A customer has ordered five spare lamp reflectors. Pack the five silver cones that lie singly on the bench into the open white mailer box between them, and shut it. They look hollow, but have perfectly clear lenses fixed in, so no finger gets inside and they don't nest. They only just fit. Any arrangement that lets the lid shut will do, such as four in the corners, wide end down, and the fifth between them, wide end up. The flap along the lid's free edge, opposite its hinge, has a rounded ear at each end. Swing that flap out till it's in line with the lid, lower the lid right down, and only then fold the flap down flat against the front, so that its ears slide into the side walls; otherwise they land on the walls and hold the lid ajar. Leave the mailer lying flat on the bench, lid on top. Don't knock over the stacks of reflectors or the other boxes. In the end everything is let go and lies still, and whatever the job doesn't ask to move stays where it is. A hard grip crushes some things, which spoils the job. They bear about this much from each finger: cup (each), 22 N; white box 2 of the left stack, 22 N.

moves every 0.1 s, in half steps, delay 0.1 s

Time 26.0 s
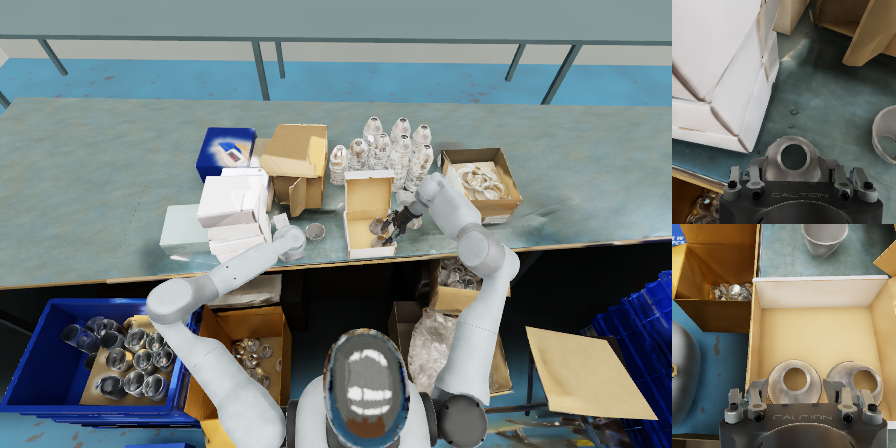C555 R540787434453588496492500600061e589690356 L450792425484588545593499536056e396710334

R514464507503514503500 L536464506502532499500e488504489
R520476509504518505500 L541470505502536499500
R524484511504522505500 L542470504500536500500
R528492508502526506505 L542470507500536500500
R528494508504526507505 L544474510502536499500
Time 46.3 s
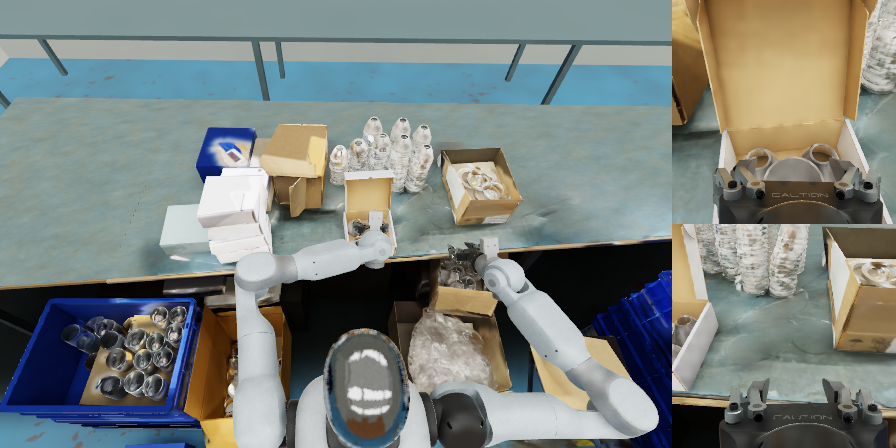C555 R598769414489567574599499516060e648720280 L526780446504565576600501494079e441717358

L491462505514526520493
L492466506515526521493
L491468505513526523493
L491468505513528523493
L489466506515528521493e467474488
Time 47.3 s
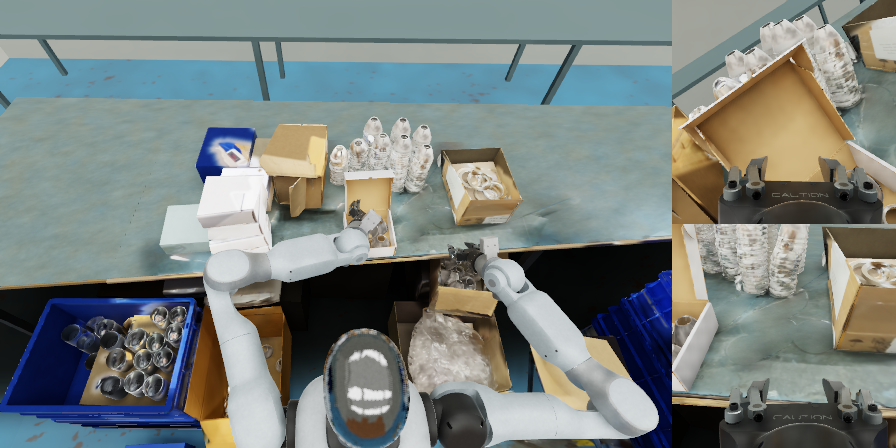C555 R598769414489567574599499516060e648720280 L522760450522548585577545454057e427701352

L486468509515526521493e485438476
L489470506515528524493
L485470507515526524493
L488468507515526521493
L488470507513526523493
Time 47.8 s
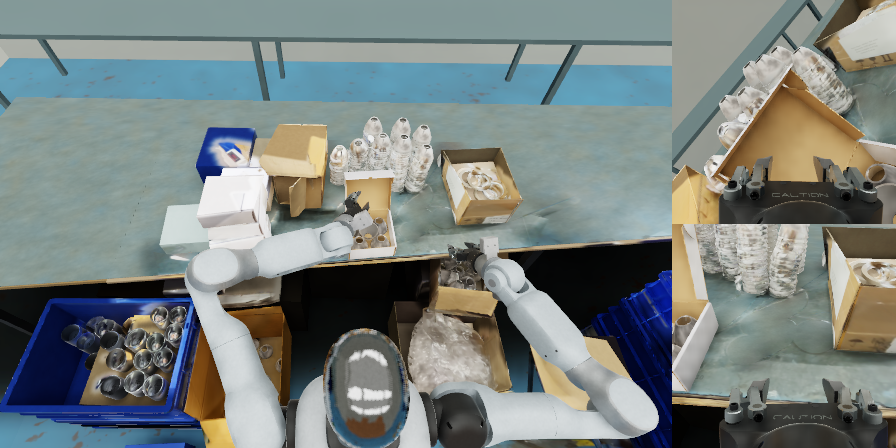C555 R598769414489567574599499516060e648720280 L519751452535542584552565446046e422688347

L486468509513526523493e491456476
L486464511515526521493
L482466512516526523493
L483468511516526523493
L483468511515524521493
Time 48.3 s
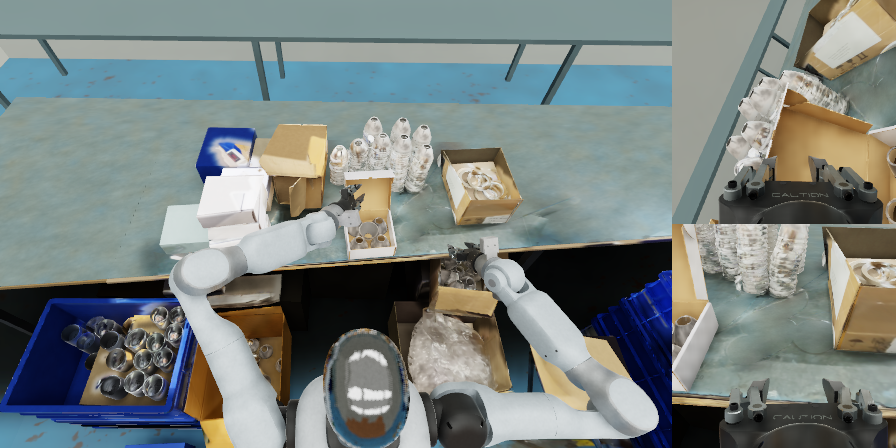C555 R598769414489567574599499516060e648720280 L517742454548539579523581446034e420679341

L485470513512522521494
L488478510509516514500
L489484509506508508500e493500495
L493496504502504506500
L498498504
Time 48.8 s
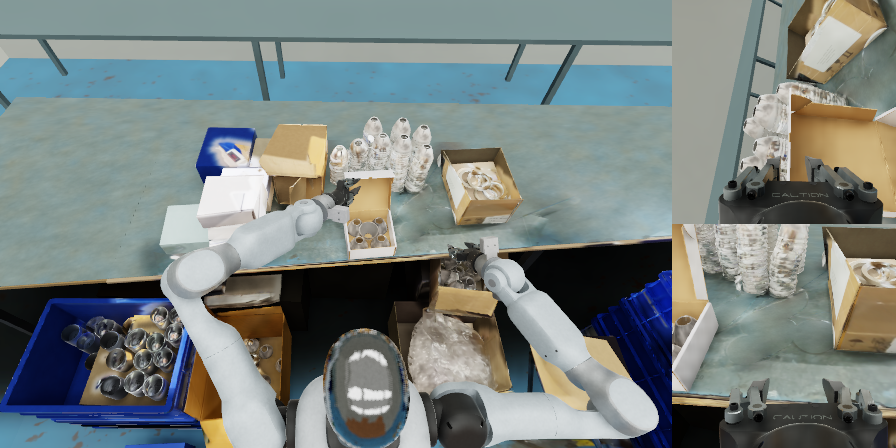C555 R598769414489567574599499516060e648720280 L515736455554540574503587451028e418675338

hold
hold
hold
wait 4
L502504509500500500488
L506508516500500500488
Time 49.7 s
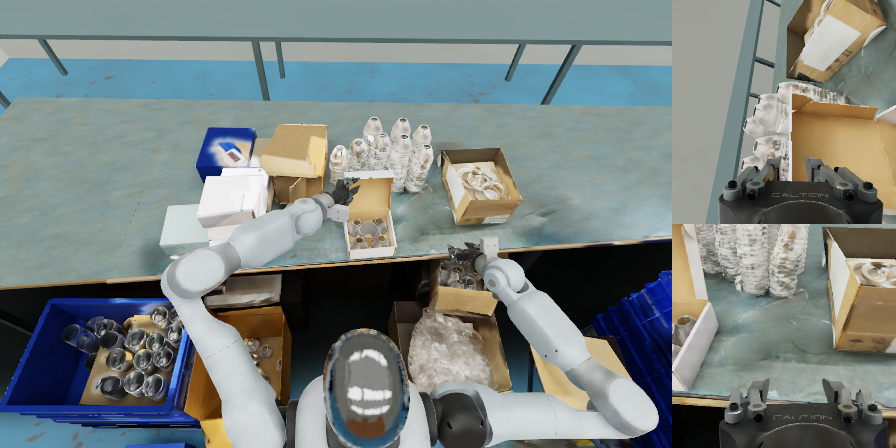C555 R598769414489567574599499516060e648720280 L515736456554540574503587451026e419675338

L508514529500500500492
L510518541
L509518542
L508514538
L506506526
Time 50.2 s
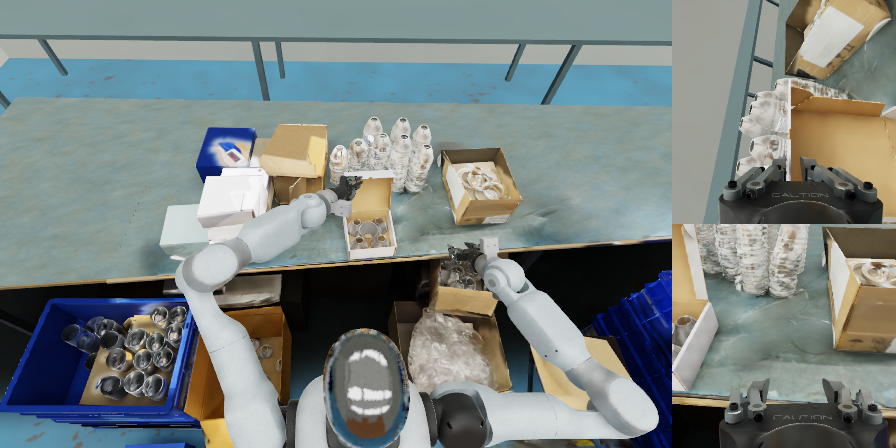C555 R598769414489567574599499516060e648720280 L517740464555540574503587451017e424679343

L502504519e502520512
L500500510502498499489e497514505
L495500504502498499489
L496498501500498500494
L496500501
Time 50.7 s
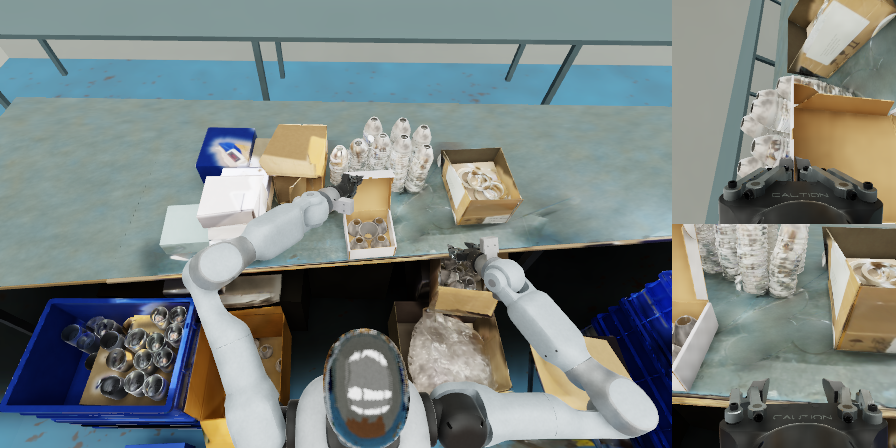C555 R598769414489567574599499516060e648720280 L519741467554539574503587452003e425682345

hold
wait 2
L498498491
L500496482
L502492462
L504490445
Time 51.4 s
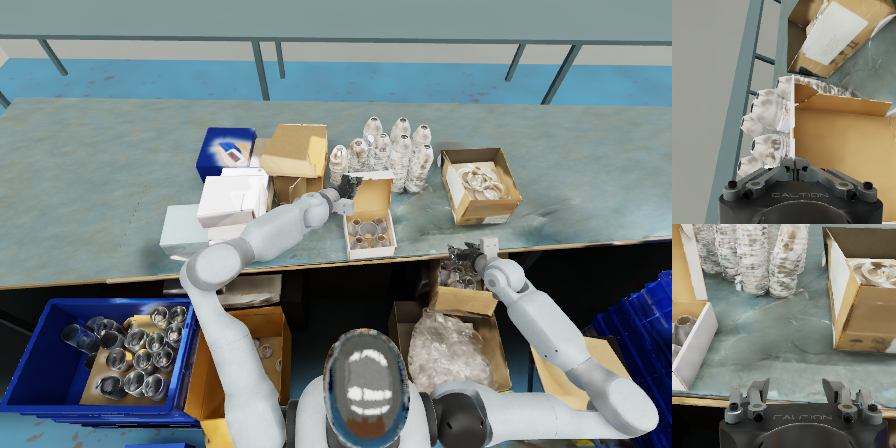C555 R598769414489567574599499516060e648720280 L518740464553540575503587452002e424681344

L507494432e460494476
L510498427e458500477
L512504426
L512510426
L510518427
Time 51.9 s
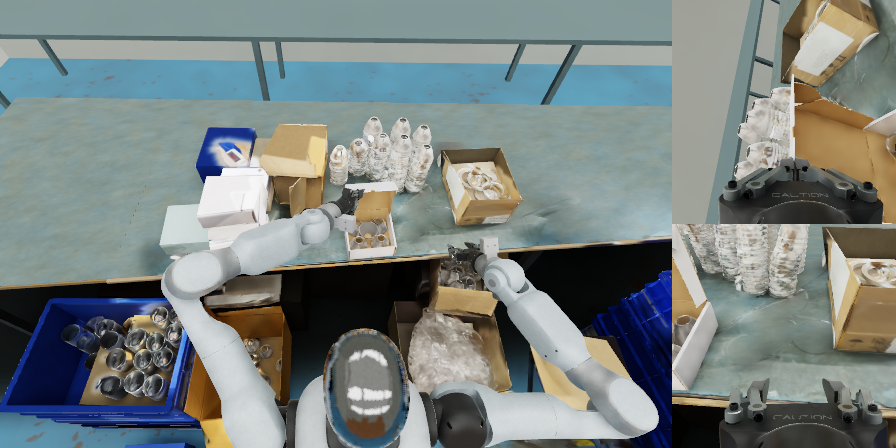C555 R598769414489567574599499516060e648720280 L519739448553539575503588452002e416679338

L509522428
L509528428e470518488
L508534431e471524493
L506540435
L506544438
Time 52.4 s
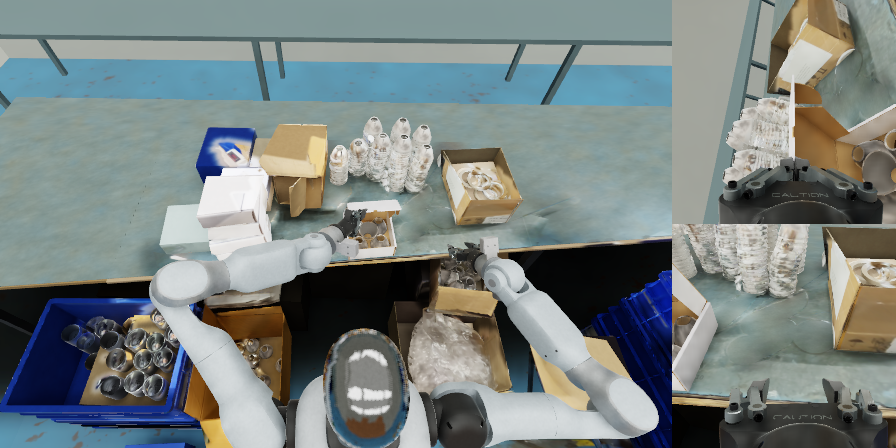C555 R598769414489567574599499516060e648720280 L520744432553539575504588452003e409681335

L506550441
L506554444
L505560449500502500500
L503562453503502500500
L501566460507500502500
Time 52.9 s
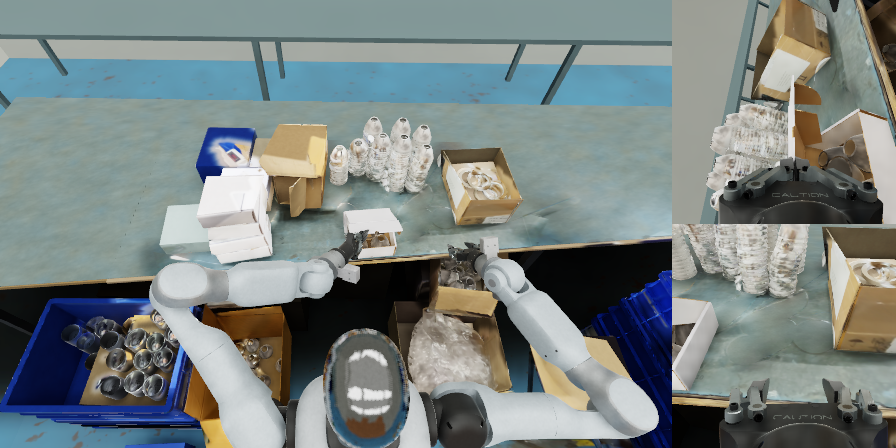C555 R598769414489567574599499516060e648720280 L522756419554538575504588453003e408686337

L502566465513500503500e521532529
L503566469515502503500e528534534
L503564475517502502500
L502556480514500501500
L503552485513500503500
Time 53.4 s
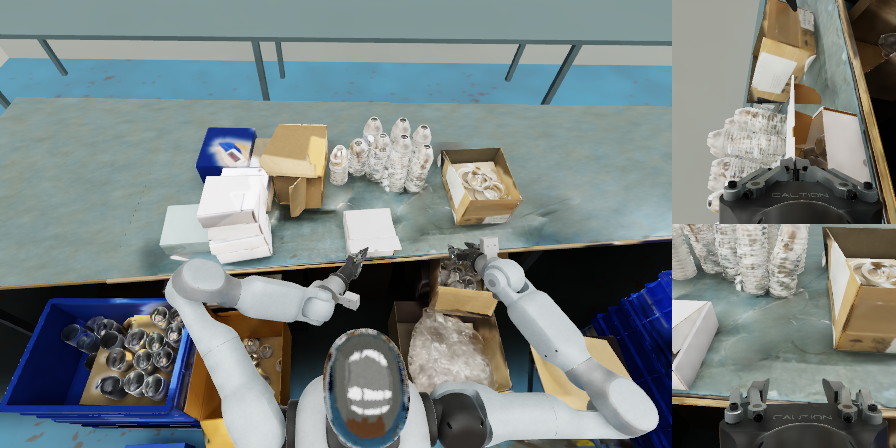C555 R598769414489567574599499516060e648720280 L522772411554528580502594466003e412696344

L504540492514500501500e536528528
L502538493511500501500e539518525
L502528496508500501500
L500524497506500501500
L500520500506500501500e526504513
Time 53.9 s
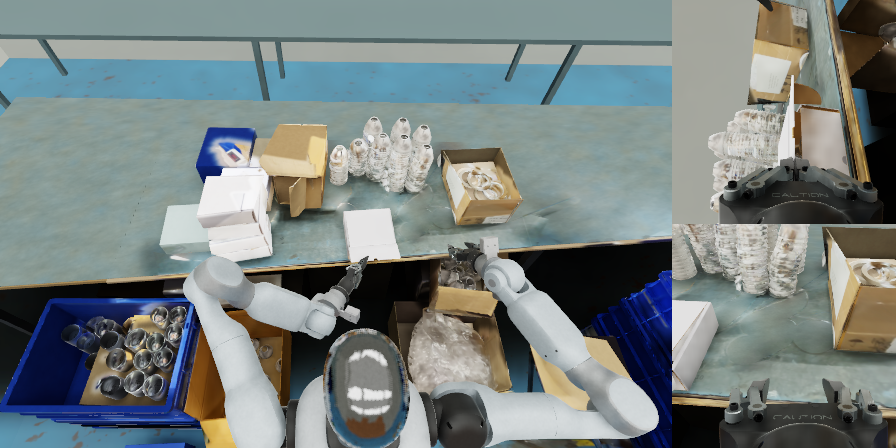C555 R598769414489567574599499516060e648720280 L522781409553520582502597475003e419704350

L500518500506500501500e533498515
L500516500506502501500
L500512500
L500514500504500502500
L502512499e529504513
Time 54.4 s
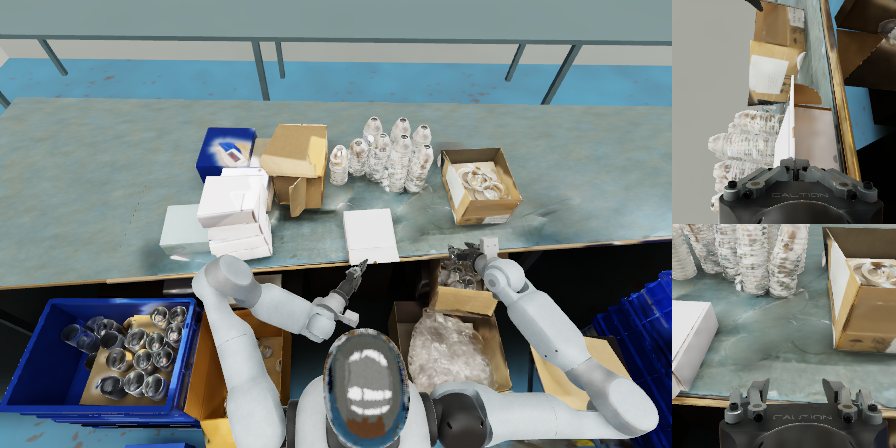C555 R598769414489567574599499516060e648720280 L522784409554517583501598479002e423706352

L502510499e526496510
hold
hold
hold
L503502500502500499511
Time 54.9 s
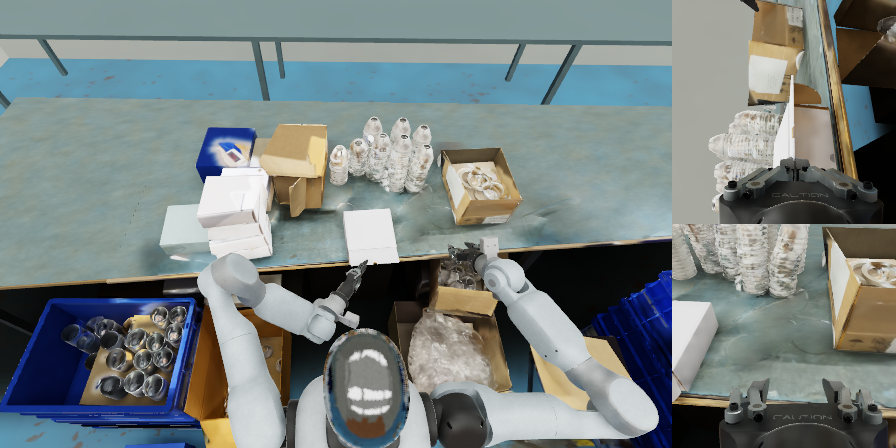C555 R598769414489567574599499516060e648720280 L522786409553516583501598481002e426706353

L500500500502500499511
L500500500500500500508
hold
hold
hold
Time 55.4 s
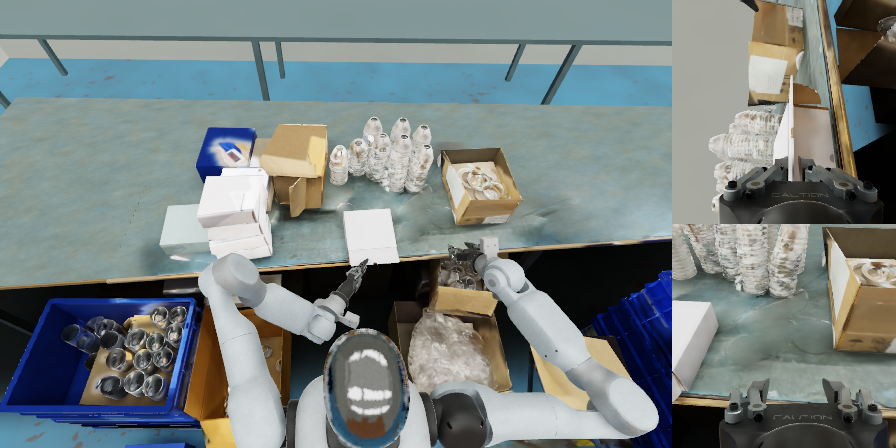C555 R598769414489567574599499516060e648720280 L522786409554516583501598481013e426706353

hold
L500498487
L503496475
L502488465494500505500
L502480462490502510500
L505466475483504517495e522396482
L504466489475502523495e531362469
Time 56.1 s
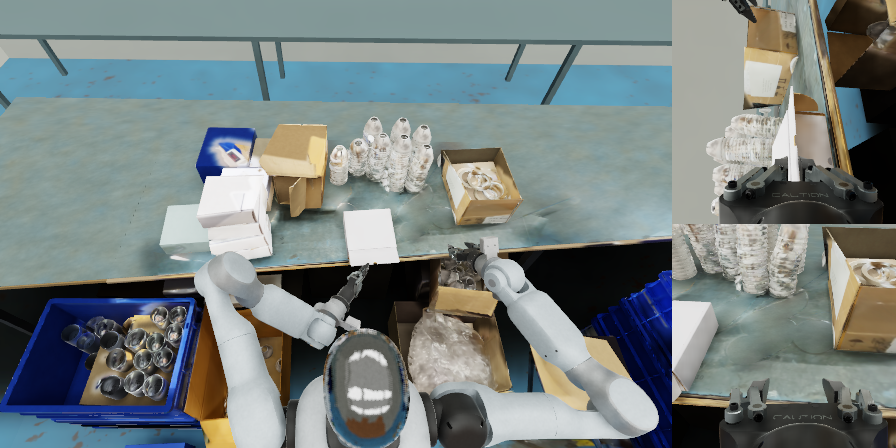C555 R598769414489567574599499516060e648720280 L522783403552523582495597475012e426699352

L517476514479504522500
L524500529481504521500
L524510548482502520500
L527510555484502518500
L519522539489502512500
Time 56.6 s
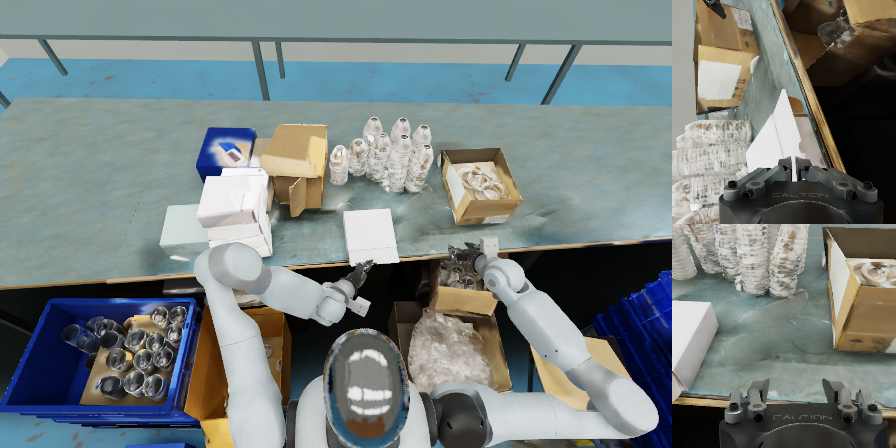C555 R598769414489567574599499516060e648720280 L526783408547550573476587456006e435677347

L512526521497500505500
L502542506
L501546507e495546522
L497544515e489548522
L496538524
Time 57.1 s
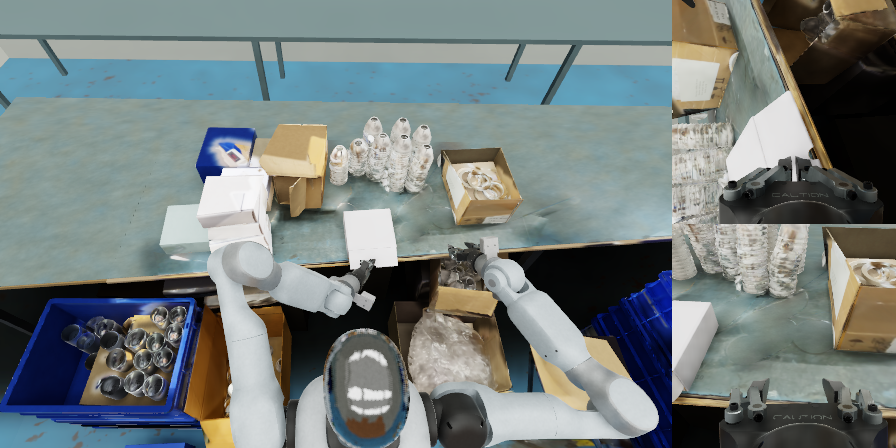C555 R598769414489567574599499516060e648720280 L529792412545554571472584454006e440681350

L495528532
L497524534
L497516531e489526506
L496510527e484524506
L495504522
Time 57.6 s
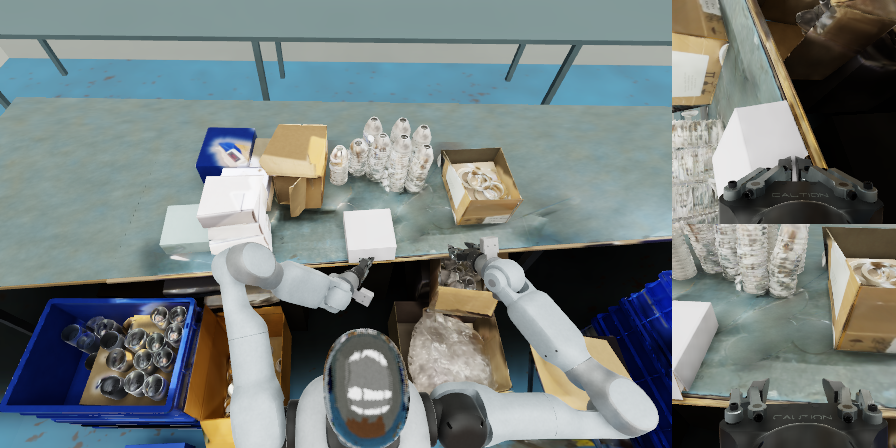C555 R598769414489567574599499516060e648720280 L528798418545555570471584454006e440688353

L497500518
L499500511
L499500506
L495500497
L492500491
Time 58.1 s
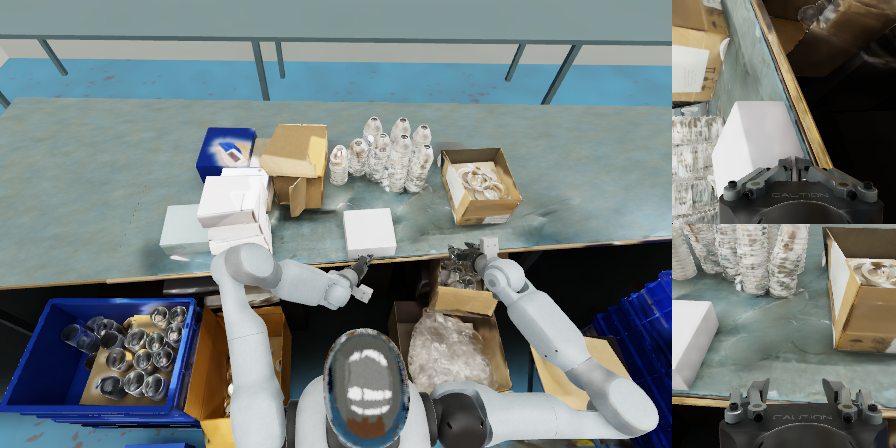C555 R598769414489567574599499516060e648720280 L528798421545554571472584453006e438690353

L485492479e472498492
L480482472e466492487
L483452470499500498514
L487426472500502500514
L488412476500502500524
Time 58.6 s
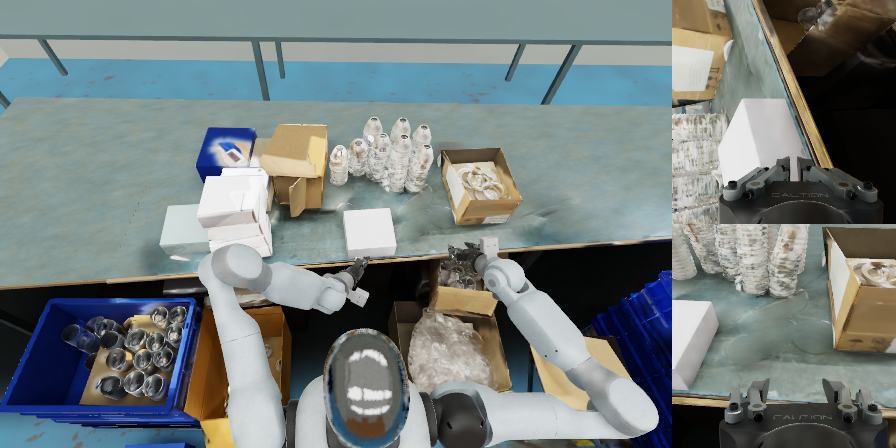C555 R598769414489567574599499516060e648720280 L524792415545554571472584454013e432686349

L487416472500500500517
L491432476500500500517
L495452481499500498509
L495478491499500498505
L499494496e506486492
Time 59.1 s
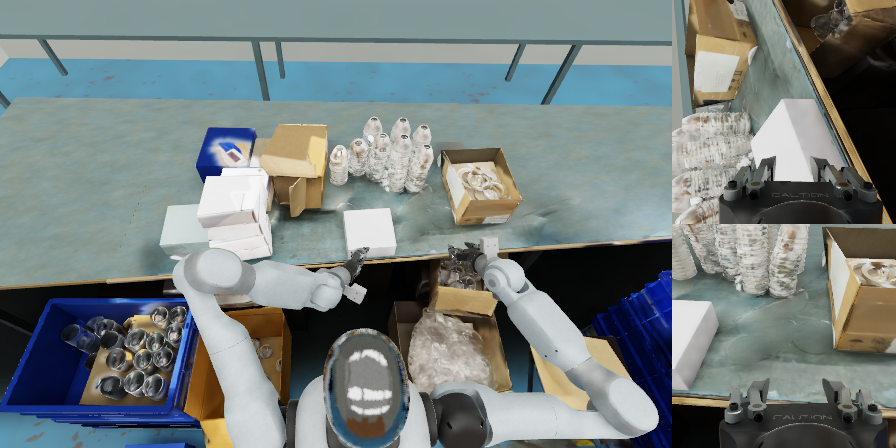C555 R598769414489567574599499516060e648720280 L521774411545554571472584454039e426673340

Le510490497
hold
hold
hold
hold
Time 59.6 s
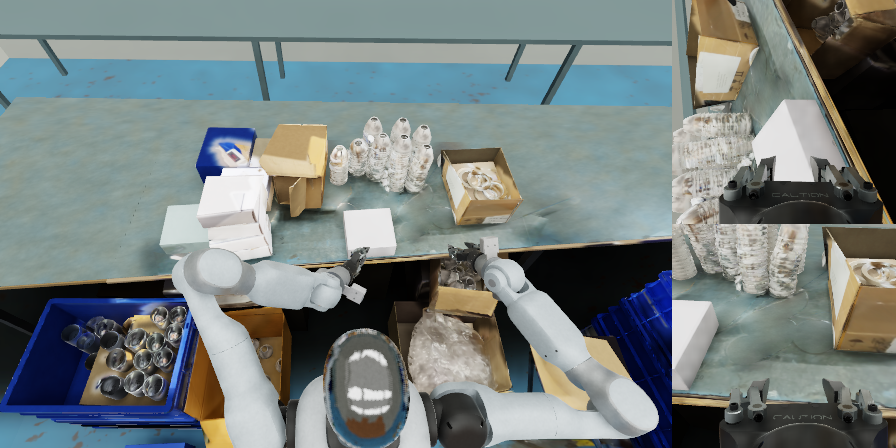C555 R598769414489567574599499516060e648720280 L521774410545554571472584453039e426671340

hold
hold
hold
hold
hold
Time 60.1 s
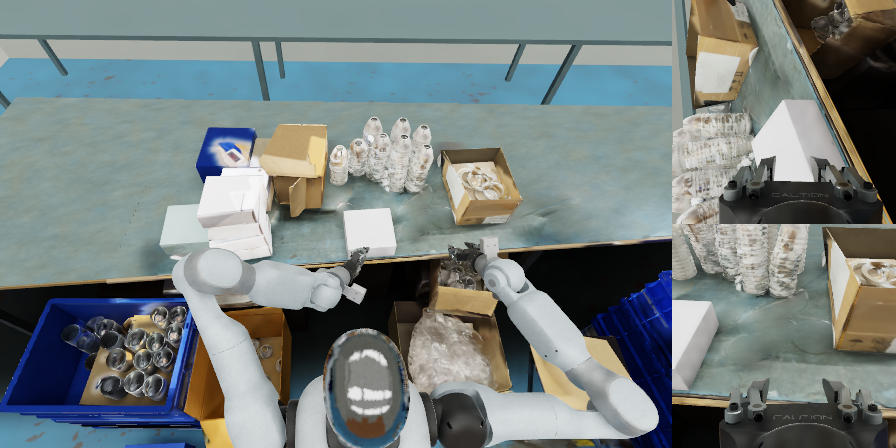C555 R598769414489567574599499516060e648720280 L521774410545554571472584453039e426671340

hold
hold
hold
hold
hold
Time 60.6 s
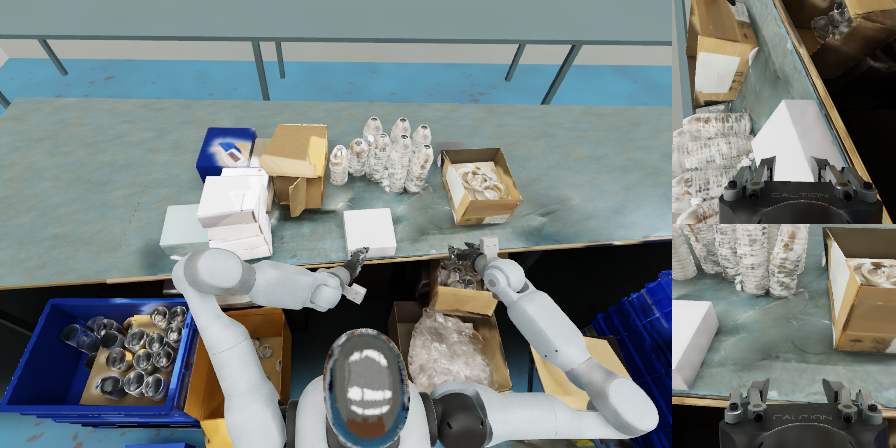C555 R598769414489567574599499516060e648720280 L521774410545554571472584453039e426671340

done
